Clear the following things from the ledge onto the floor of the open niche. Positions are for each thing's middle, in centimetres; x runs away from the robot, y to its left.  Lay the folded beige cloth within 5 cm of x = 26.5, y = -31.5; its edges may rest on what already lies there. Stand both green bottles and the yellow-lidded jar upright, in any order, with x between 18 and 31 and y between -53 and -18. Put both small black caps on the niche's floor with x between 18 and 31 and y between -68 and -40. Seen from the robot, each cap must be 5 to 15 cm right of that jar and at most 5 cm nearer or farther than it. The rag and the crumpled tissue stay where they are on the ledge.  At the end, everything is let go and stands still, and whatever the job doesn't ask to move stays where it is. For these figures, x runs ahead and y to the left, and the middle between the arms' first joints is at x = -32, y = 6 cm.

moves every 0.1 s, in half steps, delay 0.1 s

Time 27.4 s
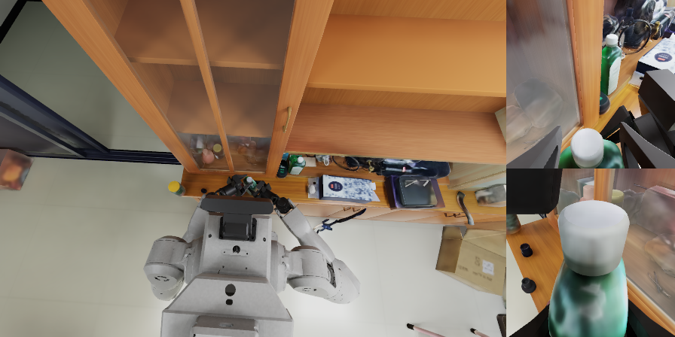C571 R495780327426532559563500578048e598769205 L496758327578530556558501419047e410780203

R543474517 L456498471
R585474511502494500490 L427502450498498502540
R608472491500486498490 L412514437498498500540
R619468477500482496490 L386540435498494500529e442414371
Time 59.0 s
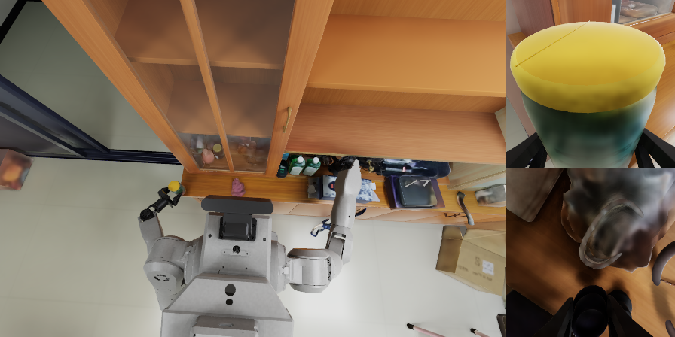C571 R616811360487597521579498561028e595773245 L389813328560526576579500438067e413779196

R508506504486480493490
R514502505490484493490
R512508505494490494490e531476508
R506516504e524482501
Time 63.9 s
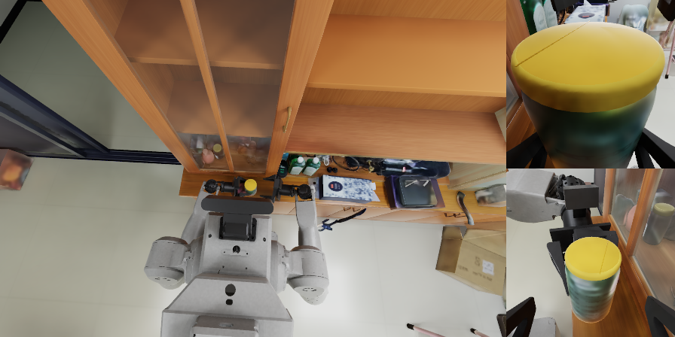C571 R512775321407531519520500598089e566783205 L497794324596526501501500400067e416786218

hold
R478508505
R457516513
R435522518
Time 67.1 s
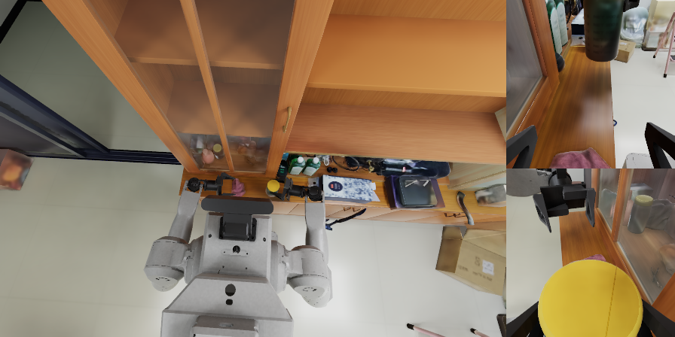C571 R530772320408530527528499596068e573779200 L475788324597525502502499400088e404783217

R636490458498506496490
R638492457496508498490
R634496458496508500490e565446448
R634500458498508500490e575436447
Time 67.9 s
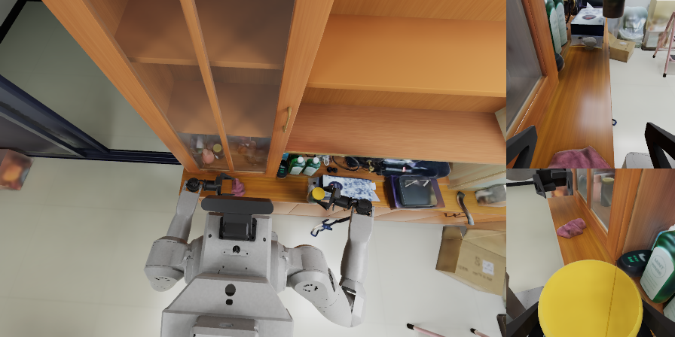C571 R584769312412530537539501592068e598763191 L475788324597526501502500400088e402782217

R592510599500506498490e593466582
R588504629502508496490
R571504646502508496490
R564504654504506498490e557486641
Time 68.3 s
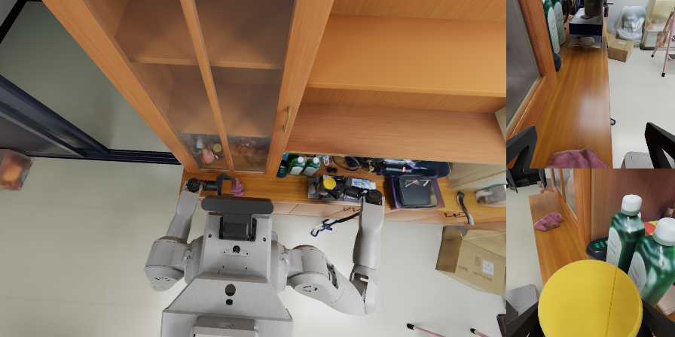C571 R597772330414532540543501590068e610759204 L475788324597526501501500400088e401782217

R557508653502506498490e551484639
R555508651502508498490e543482640
R546498635504506498490e532484626
R533494620504506498490e523486611
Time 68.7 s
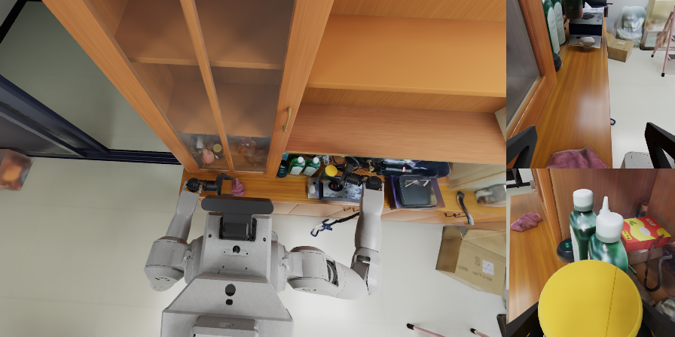C571 R603775348415531542545502589068e615759221 L475788324597526501501500400088e401782217

R521492585e515490579
R515490549e509492548
R511488519
R508494502
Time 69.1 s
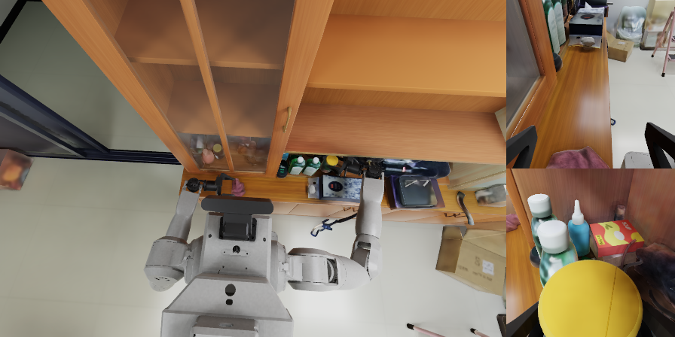C571 R605774359416531544547500589068e617757231 L475788324597526501501500400088e401782217

hold
R500504496
R500504498
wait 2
R490520499
R482540499
R482560501
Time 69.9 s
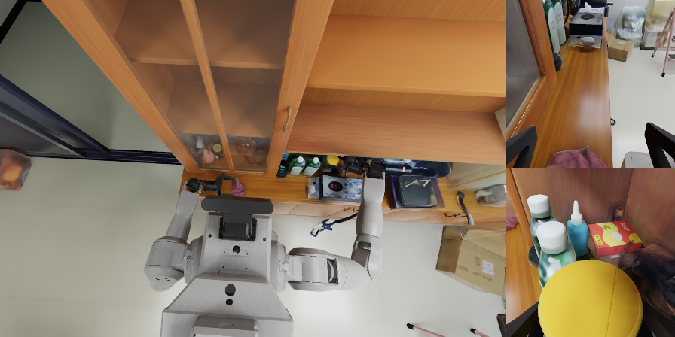C571 R604776359416532544546499589068e616758231 L475788324597526501501500400089e401782217

R486574501
R492570502
R498554506
R500534508
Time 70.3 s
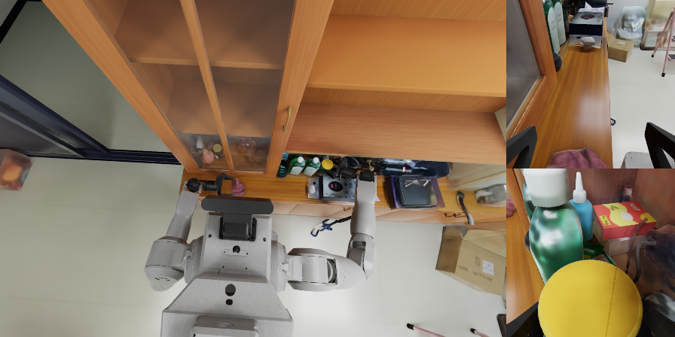C571 R602792358416532543546501589068e613761232 L475788324597526501501500400089e401782217

R502520506
R502510506
R502512504
R500508504e506494506
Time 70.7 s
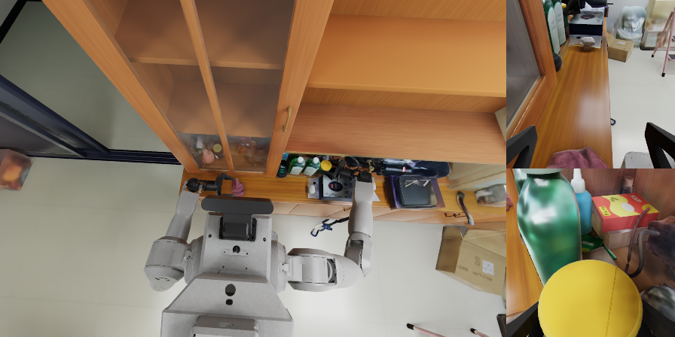C571 R602795358416531544546500589068e611762233 L475788324597526501501500400089e401782217

R500502504e508494504
R500504500
hold
hold
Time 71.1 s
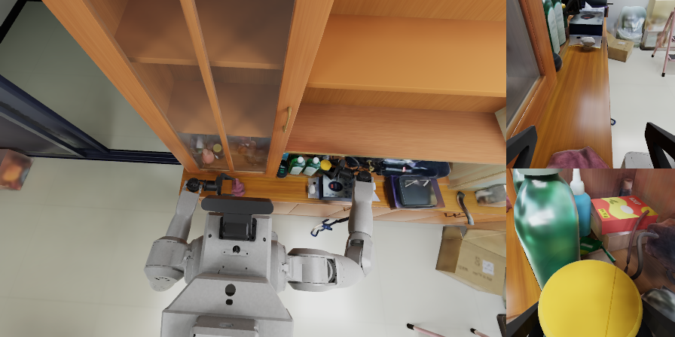C571 R601795359415530544546500589068e612762233 L475788324597526501501500400089e401782217

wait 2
R502502500500500498517
R500502500500500500517
R500502500498500500516
hold
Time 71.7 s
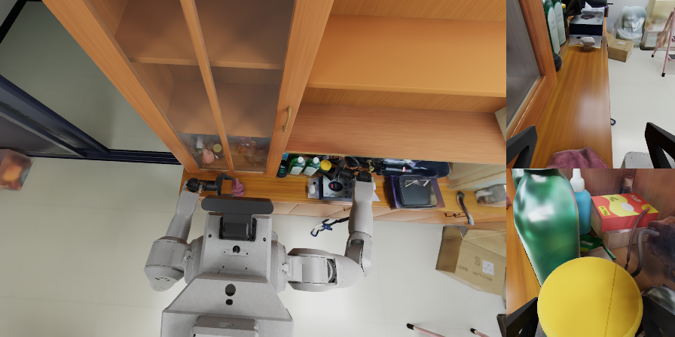C571 R602795359416531544546500589083e612762233 L475788324597526501501500400089e401782217

R517490491
R537482482
R560476468
R572476458
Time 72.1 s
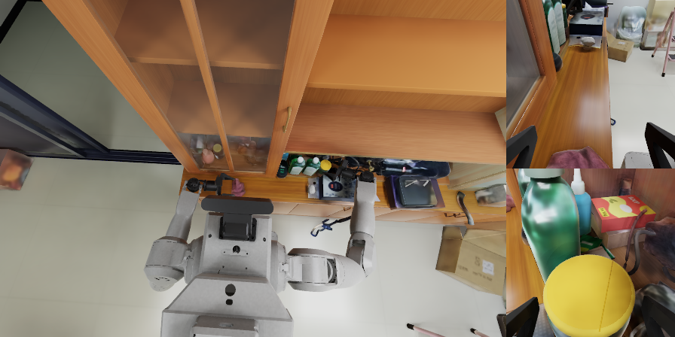C571 R608792356416531544546500589083e614760231 L475788324597526501501500400089e401782217

R569474444
R566470434e543452449
R551478443e541452453
R537486454
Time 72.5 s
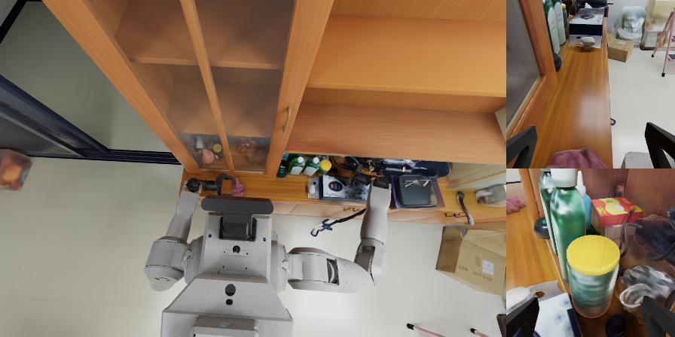C571 R621786346416531544547501588083e620754226 L475788324597526501501500400089e401782217

R517492477
R499498490
R494506494
R496504496
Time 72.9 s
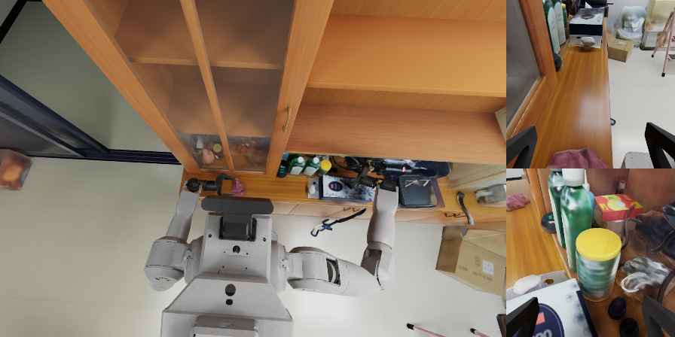C571 R624784343416532544547500588083e623750222 L475788324597526501501500400089e401782217

R498502496
R498502496
R498502498
hold
hold
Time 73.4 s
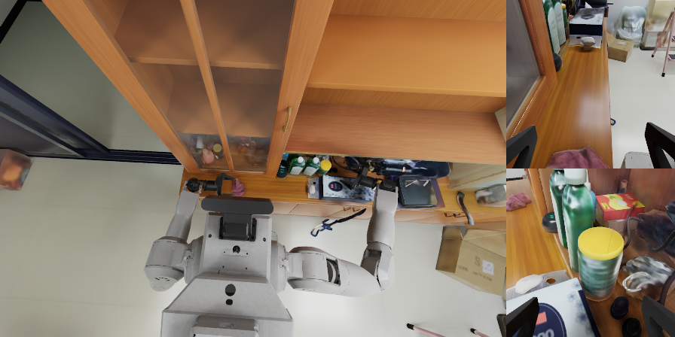C571 R624785343416532544547500588083e623750222 L475788324597526501501500400089e401782217

hold
hold
hold
hold
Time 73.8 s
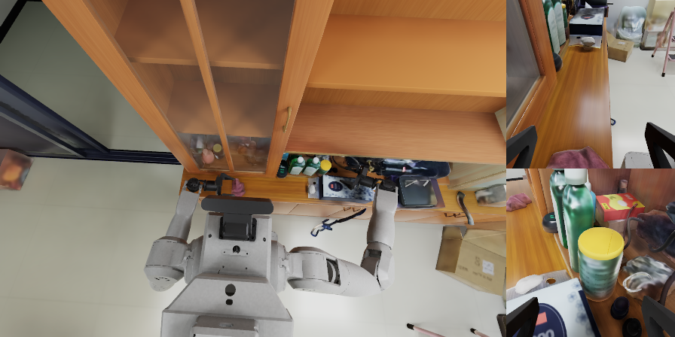C571 R624785343416532544547500589083e623750222 L475788324597526501501500400089e401782217

hold
hold
hold
hold
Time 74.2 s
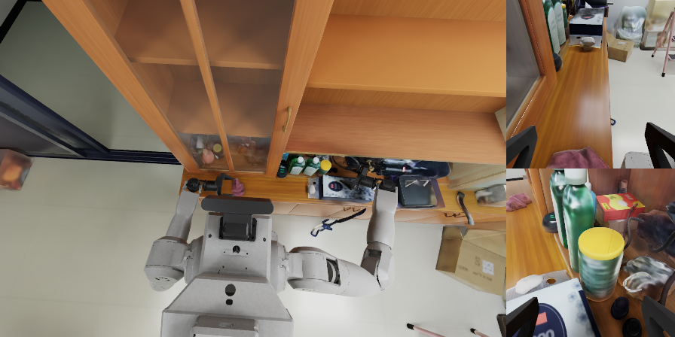C571 R623785343416532544546500589083e623750222 L475788324597526501501500400089e401782217

hold
hold
hold
hold
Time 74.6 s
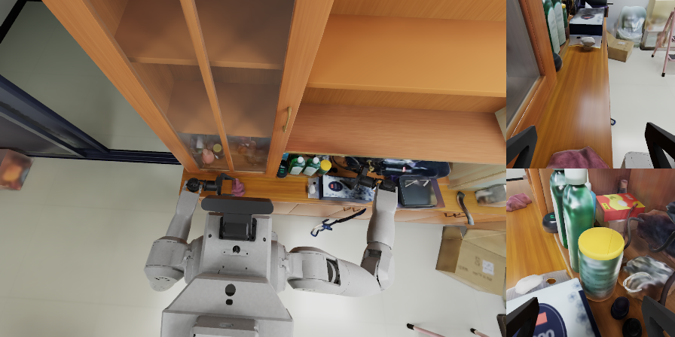C571 R623785343416532544546500589083e623750222 L475788324597526501501500400089e401782217

done
